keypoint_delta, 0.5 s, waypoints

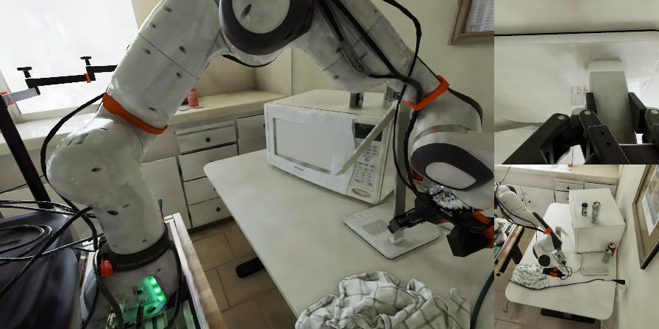R 363 452 512, -18 84 52, -95 0 -32, 35. Camera 518, -4 42 91, 100 9 0

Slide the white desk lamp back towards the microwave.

R502501499537499515461498488
